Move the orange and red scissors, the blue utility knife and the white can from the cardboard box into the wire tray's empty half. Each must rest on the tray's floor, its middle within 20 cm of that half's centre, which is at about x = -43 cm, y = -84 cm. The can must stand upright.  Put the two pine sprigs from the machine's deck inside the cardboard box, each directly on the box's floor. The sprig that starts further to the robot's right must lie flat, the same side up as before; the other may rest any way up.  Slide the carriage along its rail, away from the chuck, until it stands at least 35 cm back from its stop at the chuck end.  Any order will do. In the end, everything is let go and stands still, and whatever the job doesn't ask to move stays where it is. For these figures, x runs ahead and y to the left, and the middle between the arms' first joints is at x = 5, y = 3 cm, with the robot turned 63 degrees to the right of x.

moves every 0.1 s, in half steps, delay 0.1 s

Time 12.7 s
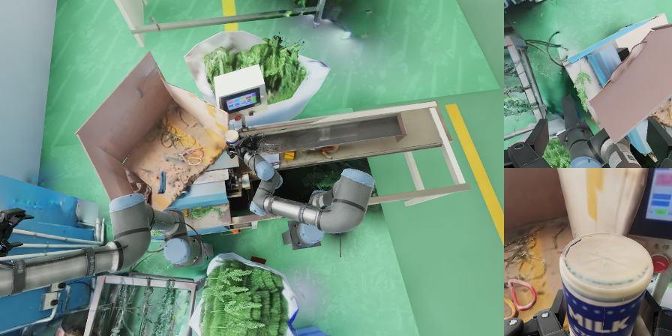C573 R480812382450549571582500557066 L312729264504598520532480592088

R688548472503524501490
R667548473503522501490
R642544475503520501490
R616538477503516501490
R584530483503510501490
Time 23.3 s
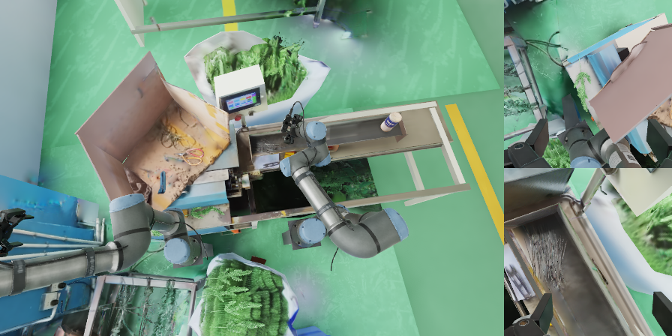C573 R545812398473585544534466587088 L312729264504598520532480592088

R411510350492434479500
R439512375494446483500
R462510408494458487500
R478508443496474493500
R491506475498488497500
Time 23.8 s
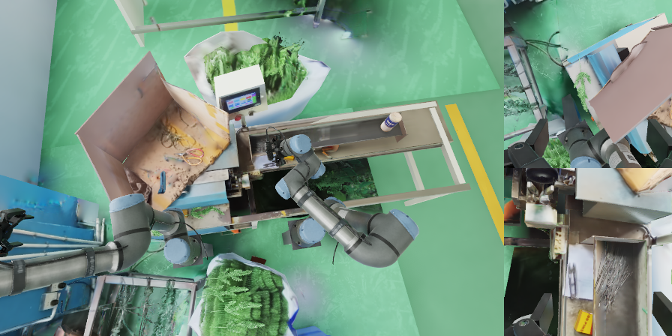C573 R525813365469592523480470593088 L312729264504598520532480592088

R499504491
R501504497
R502504499
R500504500
R500504500
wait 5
R496498500
R481492507499496498500
R460482515498490497500
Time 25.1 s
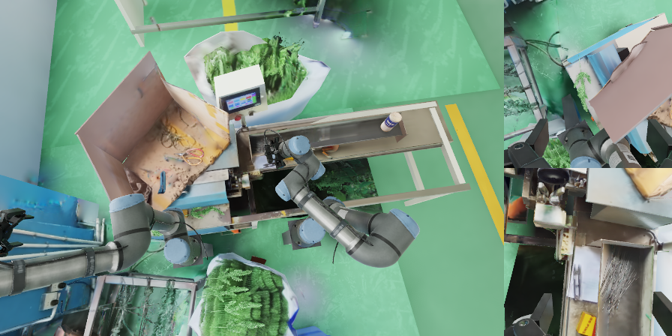C573 R524814363470593521477471593088 L312729264504598520532480592088

R437472523500484496500
R415466530499478494500
R394464533499474494500
R372464537497470492500
R354468534497466492500
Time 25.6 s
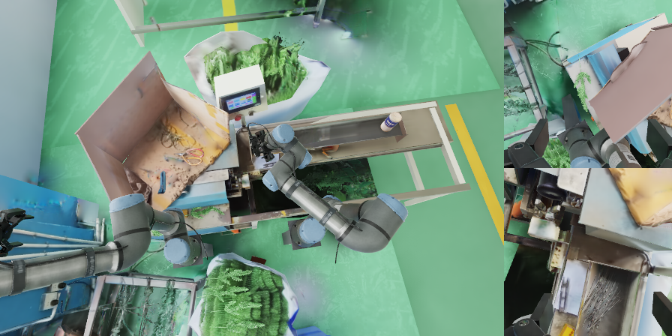C573 R506808369471595515462474589088 L312729264504598520532480592088

R335474534496462490500
R321484531496460490500
R309496522495458489500
R300508512495456489500
R294522501495454489500
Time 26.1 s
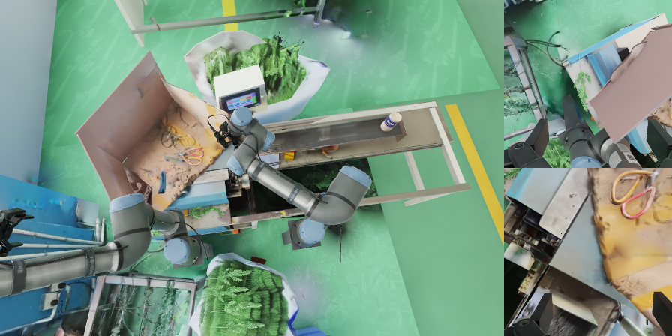C573 R467804376476597504435481573088 L312729264504598520532480592088

R292538488495454492500
R294552475495454492500
R300566462495454492500
R308580450494454490500
R323588439495456492500
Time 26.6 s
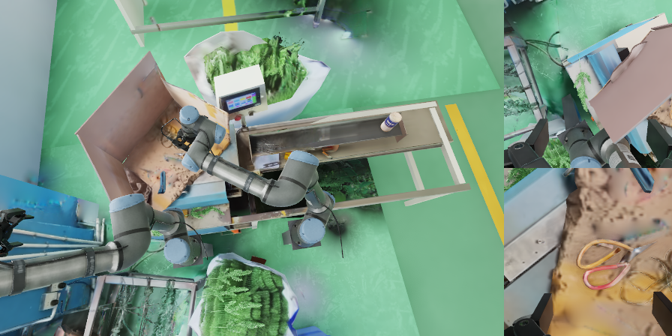C573 R420815371485599493411489545088 L312729264504598520532480592088

R338594429495458492500
R356596425496460493500
R374596423496464493500
R394594425496466493500
R412588427496470493500
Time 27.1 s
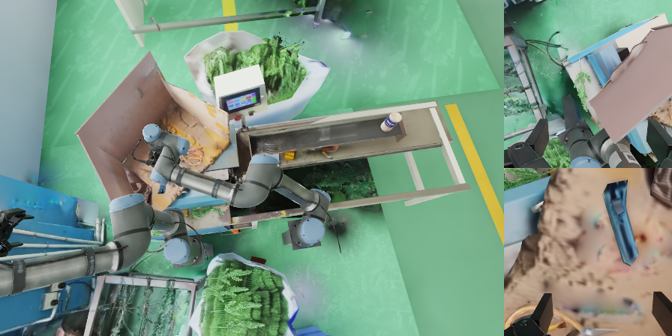C573 R386836355494599486401497515088 L312729264504598520532480592088

R429576436495474496500
R447566446496480498500
R463548459497486499500
R479528473499492498500
R490512487
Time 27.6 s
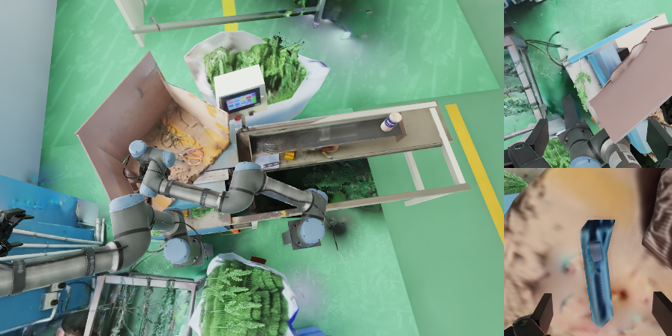C573 R373852342500598483400500498088 L312729264504598520532480592088

R498502497
hold
hold
R498496501
R498496501
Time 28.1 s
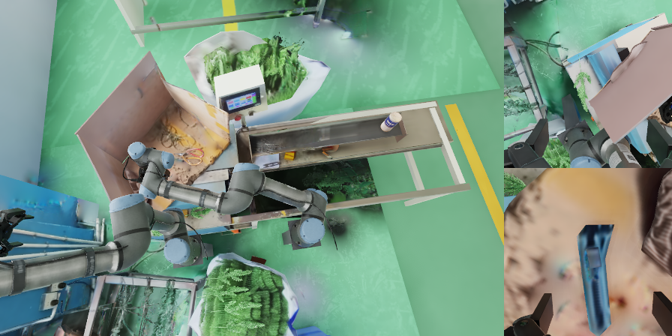C573 R372853341501598482400501497088 L312729264504598520532480592088

hold
hold
hold
R499512498500498500473
R501524497500498500473
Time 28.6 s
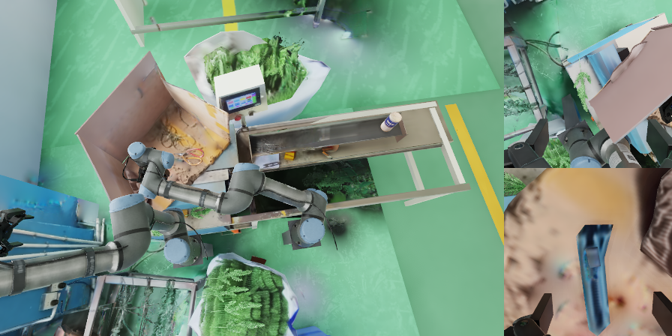C573 R372853341501598483400500497087 L312729264504598520532480592088

R503534493500496500475
R503532493500496500491
R501520494
R501520494
R502524492500498500500
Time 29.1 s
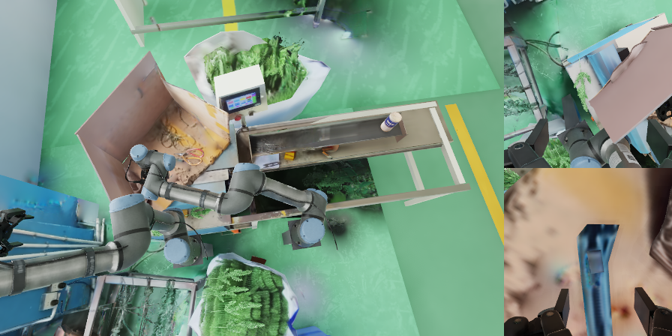C573 R372859341501598483400500495061 L312729264504598520532480592088

R502530492500496500500
R501532494
R501522494
R501510497500498500460
R501500497500498500460
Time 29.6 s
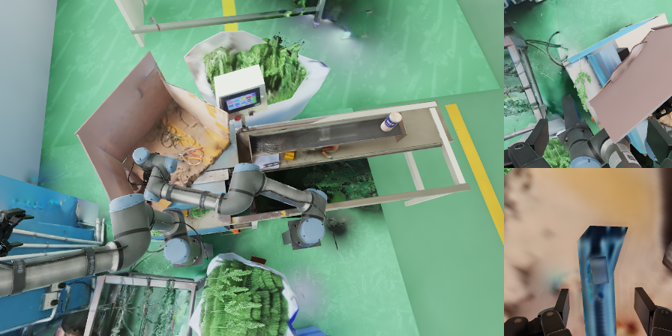C573 R373865339501598483400500493060 L312729264504598520532480592088

R499498498500498500460
R499500498500500500460
R500500500500500500463
R502502499500500500463
R502502499500500500463
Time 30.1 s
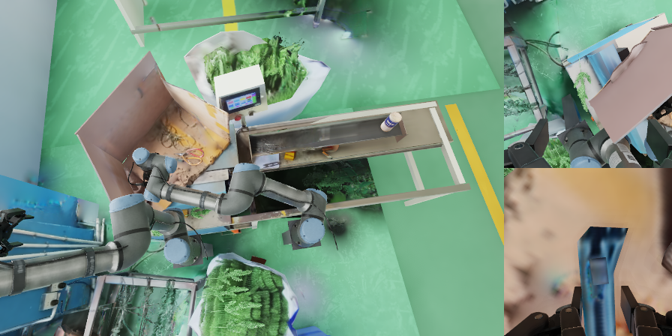C573 R373865339501598483400500492037 L312729264504598520532480592088

hold
hold
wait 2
R500460500
R500420500
R529392501
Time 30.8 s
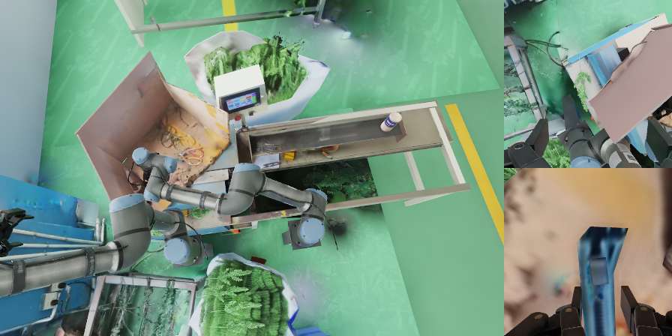C573 R373862339502598482400501492037 L312729264504598520532480592088

R561396500
R587398500
R588400504
R554436504
R524472504
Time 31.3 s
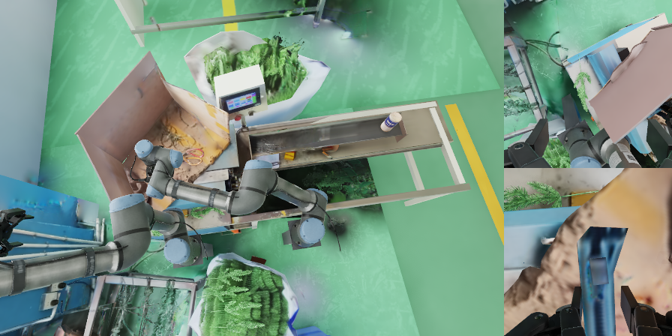C573 R387839339502598483400500492037 L312729264504598520532480592088

hold
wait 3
R515488517500502500490
R557458554500510500490
R623416600500520500490
R692378635500528500490
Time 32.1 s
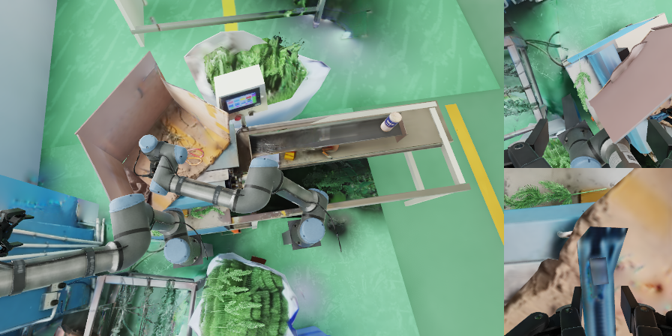C573 R395833345501598482400500496037 L312729264504598520532480592088

R753360644500534500490
R676408593500524500490
R701410577500528500490
R742410566500532500490
R715420554500528500490
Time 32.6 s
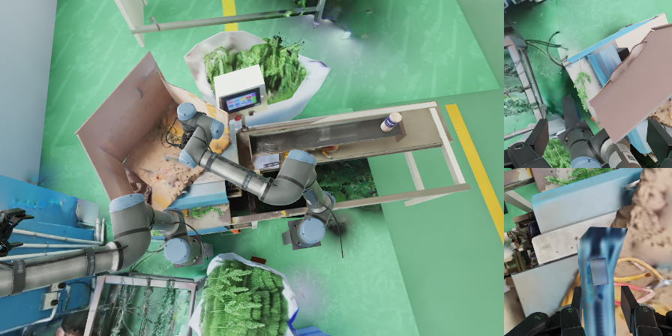C573 R441809369497598483402501518037 L312729264504598520532480592088

R707436529500526500490
R714448510500526500490
R769440500500534500490
R703460482500526500490
R628480482500516500490
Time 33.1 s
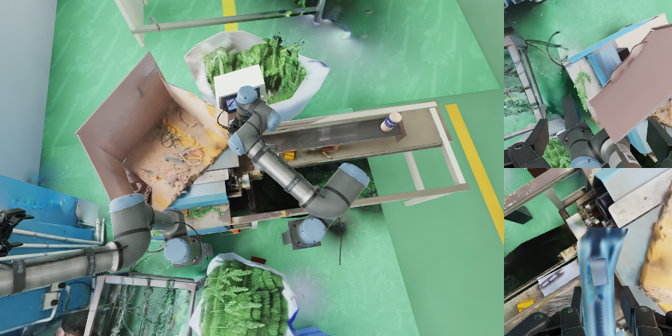C573 R495794375493598484409500541037 L312729264504598520532480592088

R556492491500508500490
R512498497
hold
hold
hold
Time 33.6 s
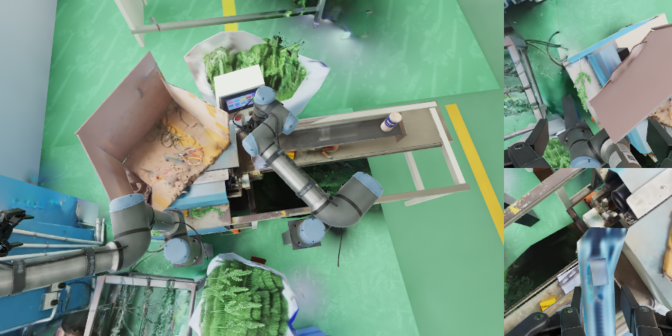C573 R506792373492598484411500546037 L312729264504598520532480592088

R504502510
R518510536500506500490
R544520574500514500490
R573532613500522500490
R605544642500528500490
R642558664500534500490
R683570673500540500490
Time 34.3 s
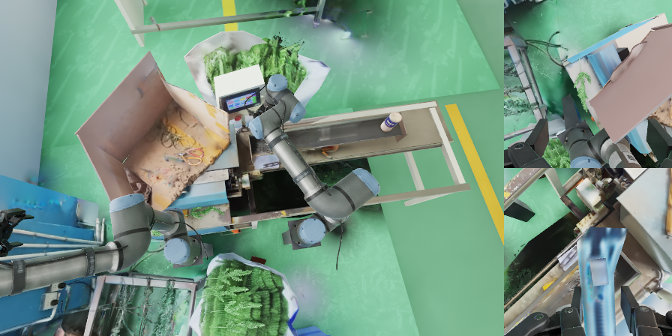C573 R521799395490598485419500558037 L312729264504598520532480592088

R724582674500542500490
R762592664500544500490
R677562599500528500490
R699568581500530500490
R742582571500534500490
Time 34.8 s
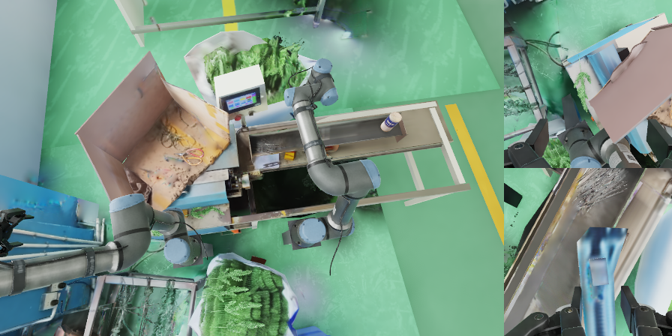C573 R568815428486598489439500579037 L312729264504598520532480592088

R717574560500530500490
R717576534500528500490
R745586515500530500490
R721576511500528500490
R703572489500526500490
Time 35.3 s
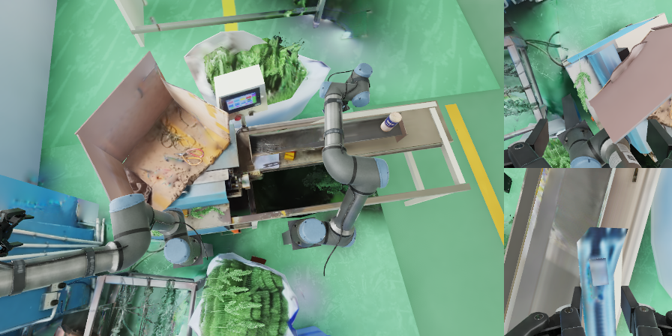C573 R622834438484598493461500592037 L312729264504598520532480592088

R713578471500526500490
R688568472500522500490
R656560464500518500490
R645556457500518500490
R666566446500522500490
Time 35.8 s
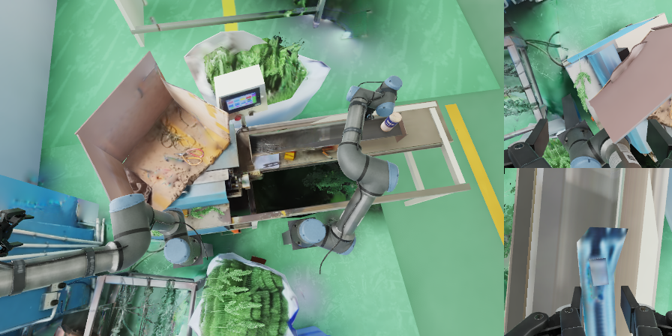C573 R662848432483598496477500597037 L312729264504598520532480592088

R598540465500512500490
R543518485
R511506495
hold
hold
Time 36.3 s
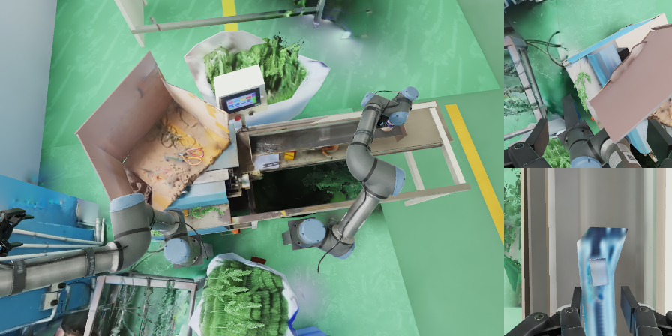C573 R680855426483598497485500599037 L312729264504598520532480592088

hold
R500514500
R501526497
R501534497
R501536497
R500536500
R499534498
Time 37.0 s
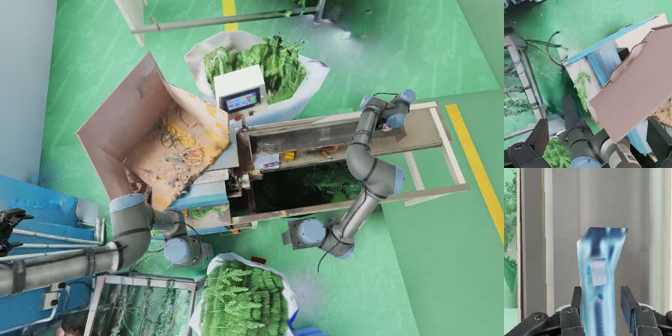C573 R680860426483598497485500599037 L312729264504598520532480592088

R501534497
R501534497
R501536497
R499534498
R499536498
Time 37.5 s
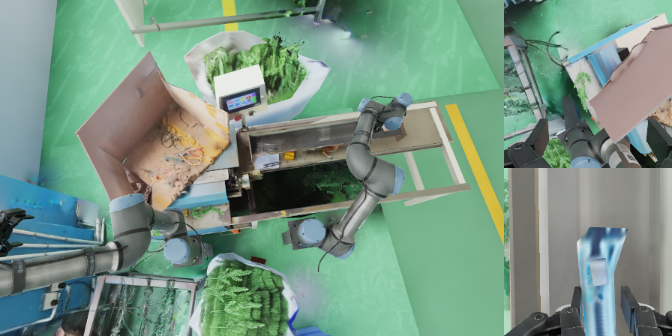C573 R680868426483598497485500599037 L312729264504598520532480592088

R502534499
R501524497498502501517
R500510500500502500517
R499502498500502500517
R500500500500500500510
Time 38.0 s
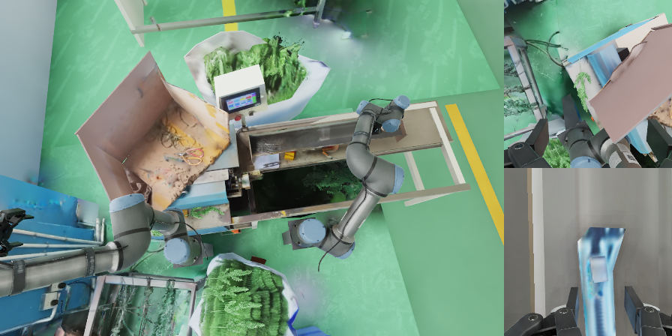C573 R680873425483598497485500599049 L312729264504598520532480592088

hold
hold
hold
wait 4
R500456500
R500410500
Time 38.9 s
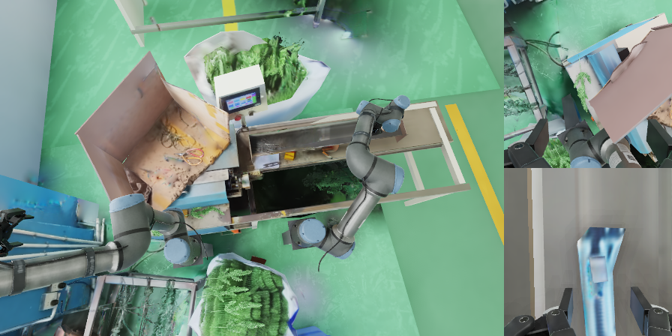C573 R680872425483598497485501599054 L312729264504598520532480592088

R489394490500500500534
R477412479502500499534
R469430470500500500532
R469430470500500500519
R481456481500500500507
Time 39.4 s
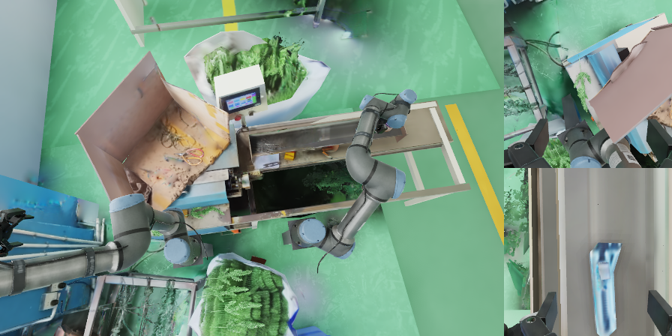C573 R677855422483598497485500599081 L312729264504598520532480592088

R490480492
hold
hold
hold
R489496505
R463486516
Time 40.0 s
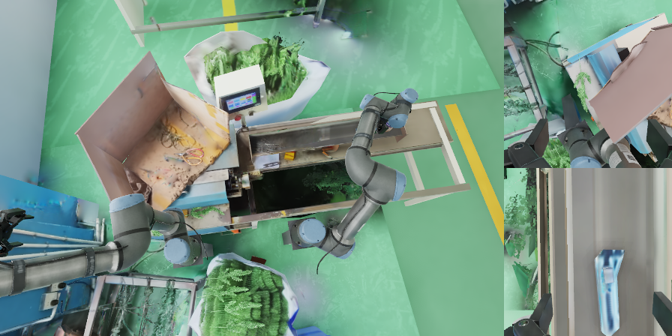C573 R674849420483598497485500599088 L312729264504598520532480592088

R422474534503500498500
R380460549504502495500
R338448558504504495500
R303438559505504497500
R270432551508504497500
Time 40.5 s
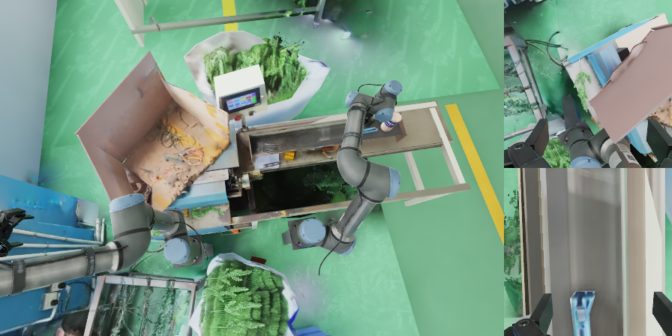C573 R650841429485599499487499599088 L312729264504598520532480592088

R243428538511504498500
R223424517511506498500
R210422492511506503500
R204422463510506505500
R207426435510506508500
